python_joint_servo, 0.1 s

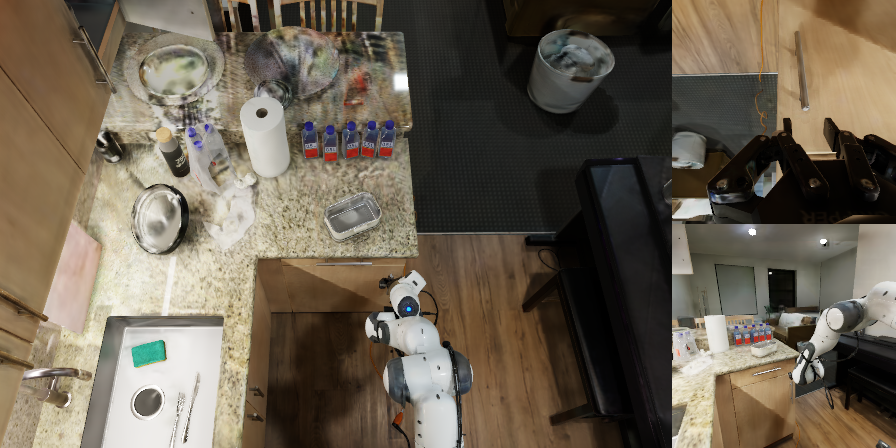R joints 3 64 -2 -94 3 195 4, 765 -2 -175, 58 -3 -81, 6 100 0, 38. Camera 105 257 1585, 46 -2 -89, -4 -100 1
arm.servo_j([0.053, 1.119, -0.043, -1.646, 0.058, 3.402, 0.071])
arm.gripper.move(0.038)

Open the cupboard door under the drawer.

arm.servo_j([0.035, 1.206, -0.027, -1.554, 0.031, 3.384, 0.058])
